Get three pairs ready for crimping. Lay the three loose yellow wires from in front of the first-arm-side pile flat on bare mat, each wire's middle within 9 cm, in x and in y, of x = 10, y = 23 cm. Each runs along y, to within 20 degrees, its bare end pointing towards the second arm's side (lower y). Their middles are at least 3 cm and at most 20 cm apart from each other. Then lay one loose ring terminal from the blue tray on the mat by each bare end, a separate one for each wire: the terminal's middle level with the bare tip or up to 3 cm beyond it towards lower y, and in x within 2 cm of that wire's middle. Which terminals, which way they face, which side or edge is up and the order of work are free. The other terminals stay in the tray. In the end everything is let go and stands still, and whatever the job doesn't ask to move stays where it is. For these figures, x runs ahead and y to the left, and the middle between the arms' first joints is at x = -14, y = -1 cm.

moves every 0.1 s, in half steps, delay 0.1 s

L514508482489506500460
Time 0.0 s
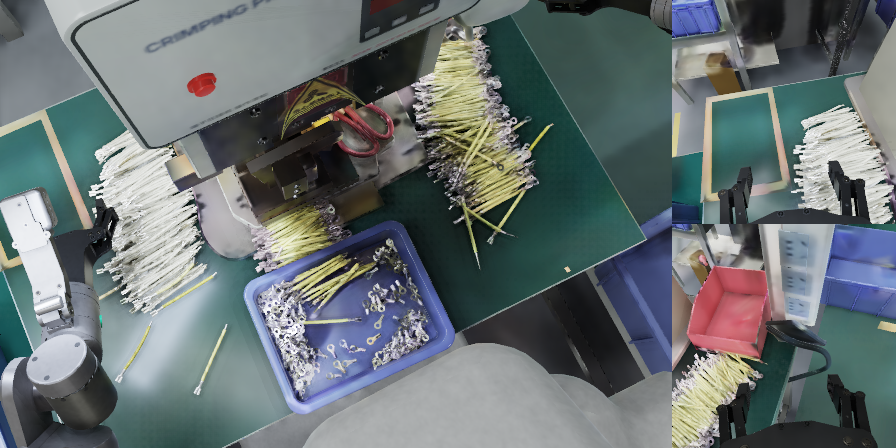C577 R571729383438556555567501575072e615715271 L425736310475559577595500531072e454723186

L524516464480514501460
L529514458478516502460
L528516455476516501475
L530516456476516501487e401436473
L522514455476516506495
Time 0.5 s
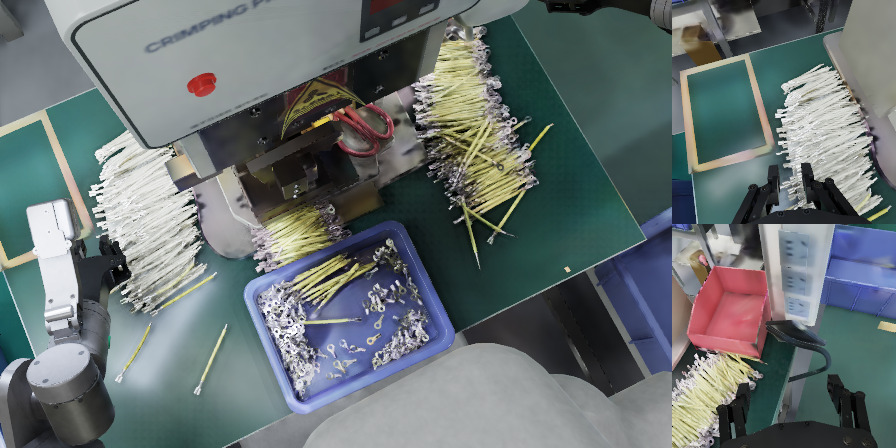C577 R571729383438556555567501575072e615715271 L433741300485573566598504517018e443716183

L525512456476518506500
L529514458475518503500e424432496
L525514458476518506500e428430502
L523514457476518506500
L527514457477516504500
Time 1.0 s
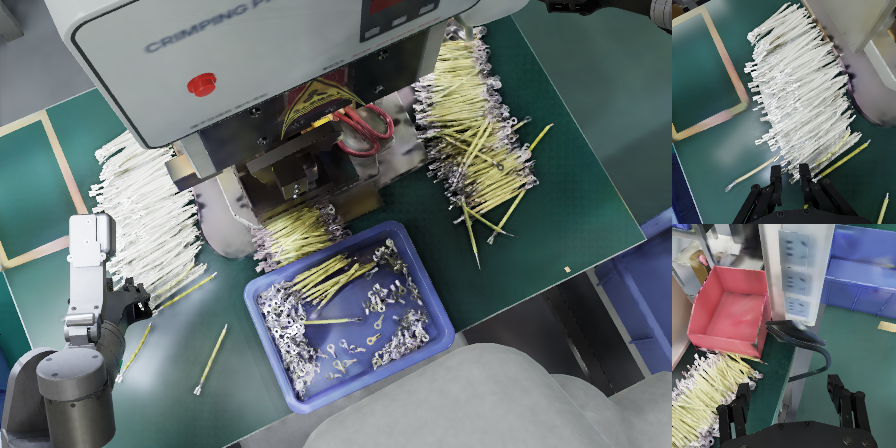C577 R571729383438556555567501575072e615715271 L440745289492585552600507502017e426702182

L527512459478516502500
L527514457478518502500e453440522
L525514458477518504500e457442528
L525514458477516504500
L526512461477516504500
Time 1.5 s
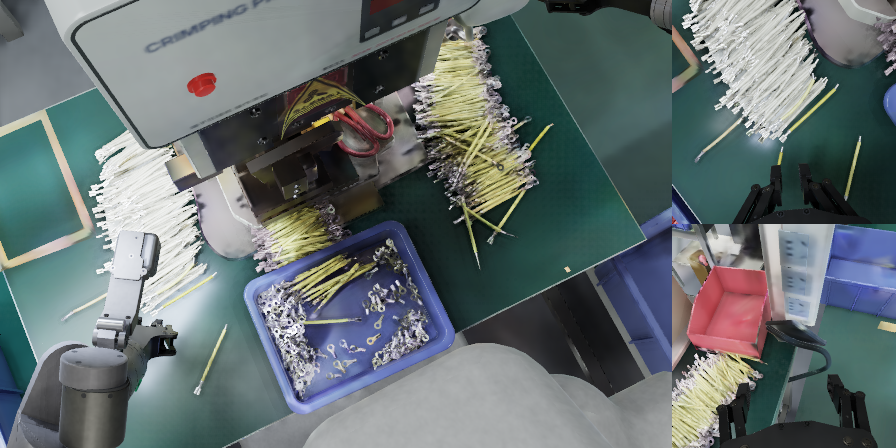C577 R571729383438556555567501575072e615715271 L448749278498594533599507486017e415689187

L527514459477518504500e471456540
L524514460477518504500e473454543
L519512462480516503500
L515510472482512502500
L516508476487510501500
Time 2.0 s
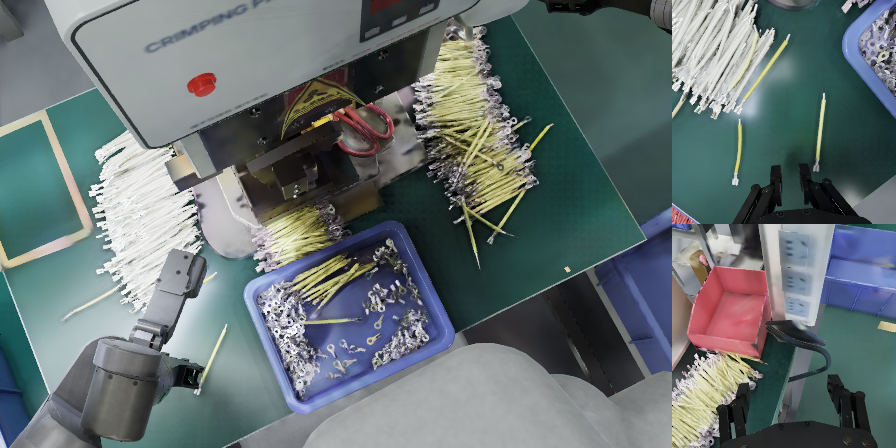C577 R571729383438556555567501575072e615715271 L455753267500599514596503471017e410681195

L506504490493506502500
L506504490493506502500
L509504488493506502500
L509504488493506502500
L506504490494504500500e491476522
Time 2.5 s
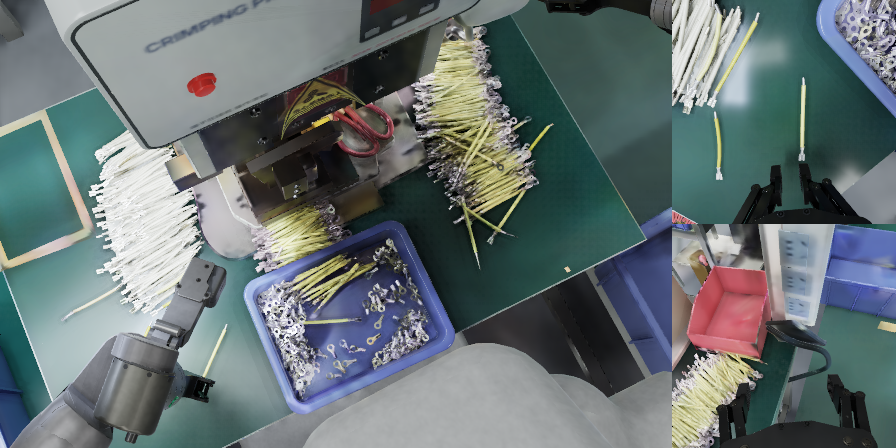C577 R571729383438556555567501575072e615715271 L458755262500600505594502466017e409679200

L505504491494504500500e491472522
L501502492495504502500
L505502491495504502500
L504502495
Le496490509
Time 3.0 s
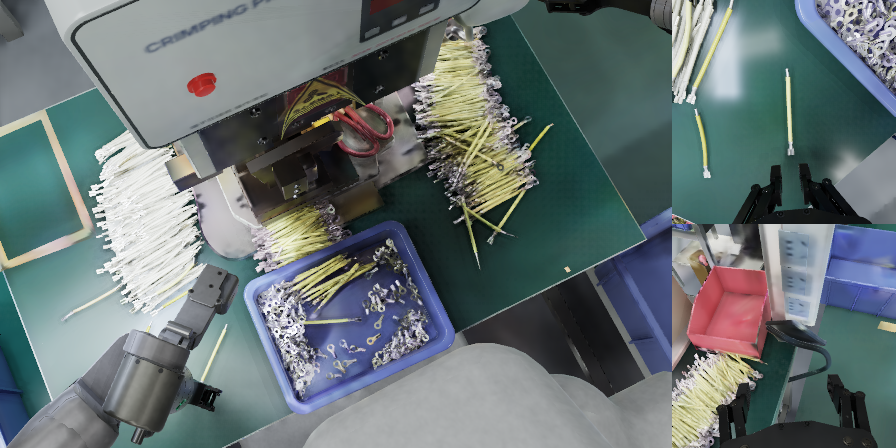C577 R571729383438556555567501575072e615715271 L460755260500600500593500462017e408675204

Le498490506
L497500503
hold
hold
hold
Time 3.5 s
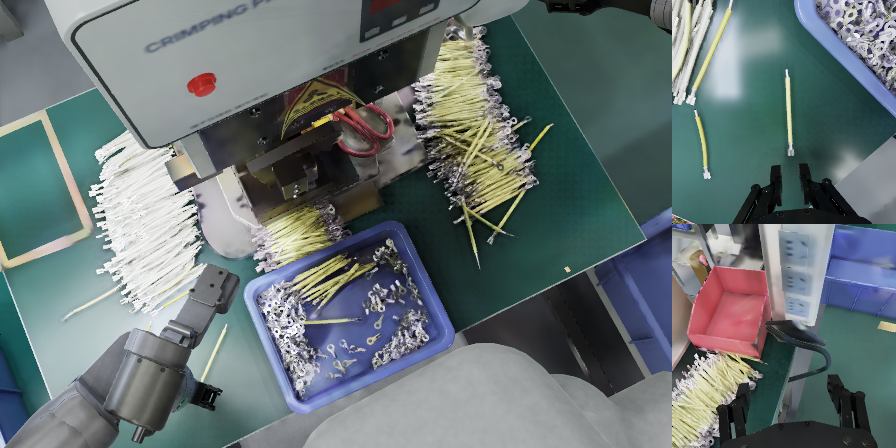C577 R571729383438556555567501575072e615715271 L460756260500600500593500462017e408675206

hold
L509508516
L516514532
L521518540
L518518541e507494560
L514522529e505486549
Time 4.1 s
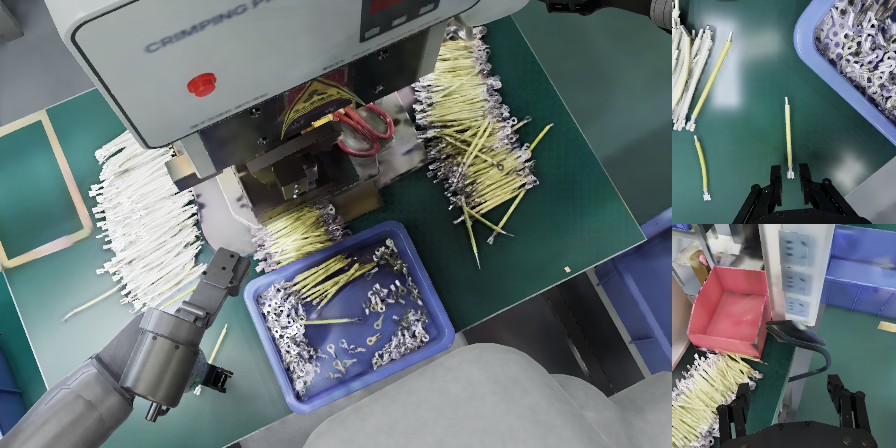C577 R571729383438556555567501575072e615715271 L463759266500600500593500462017e409677212

L503526520
L502522507
L503514499
L501510496498502499489e497478514
L501510498500502500489e497472518
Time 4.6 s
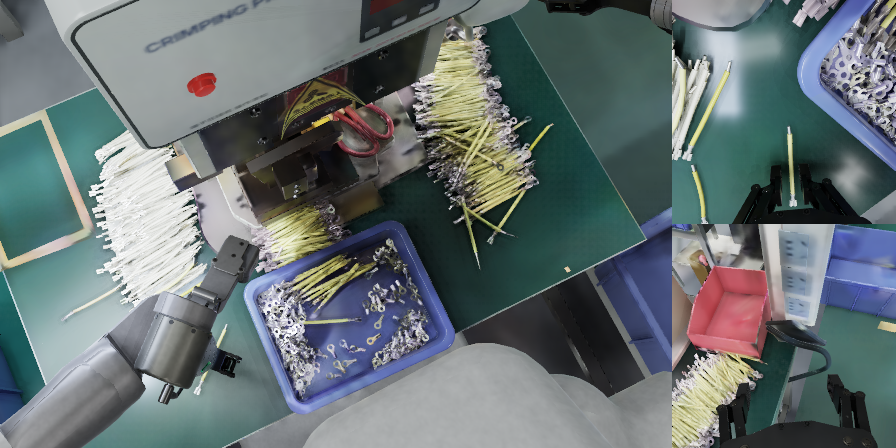C577 R571729383438556555567501575072e615715271 L465763269500600500592500462015e410676219

L498506499500500500487
L498502499500500500495
hold
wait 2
L498490499
L498478499
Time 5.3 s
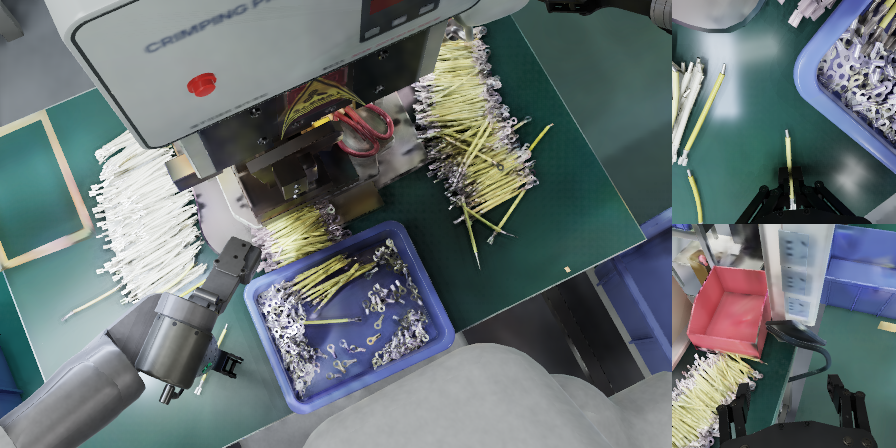C577 R571729383438556555567501575072e615715271 L465764269500600500592500461004e409672221

L497458501
L499446502e494442510
L499464504e496452511
L496486505
hold
